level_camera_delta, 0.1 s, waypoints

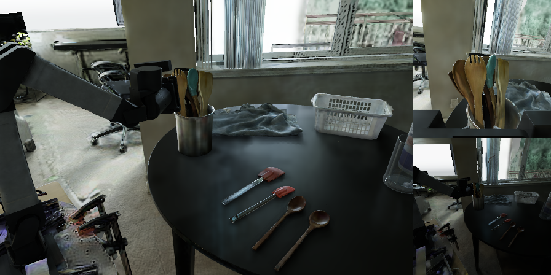R -110 291 806, 16 5 99, 98 -11 -15, 33. Camera 518, -1 46 89, 100 2 0

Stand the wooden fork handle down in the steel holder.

done
